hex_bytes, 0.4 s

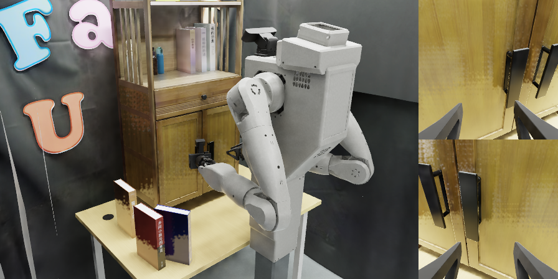R 113 723 1806, -87 15 47, 47 0 88, 51. L -66 696 1662, -30 14 94, 95 1 31, 51. Camera 1067, 0 34 94, 100 0 0

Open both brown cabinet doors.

8047787FE8468267FC6E282184F7F47B583B8186CE
